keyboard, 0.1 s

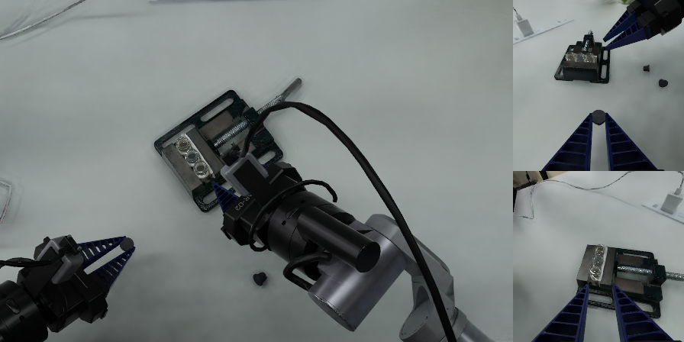R -44 930 245, -62 56 55, 67 1 74, 33. L -181 941 149, 67 45 60, 68 -2 -74, 18. Camera 1012, 0 96 26, 100 0 0

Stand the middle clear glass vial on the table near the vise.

R> a3 f2 w1 q1 x1 L> a2 e1 l1 x6
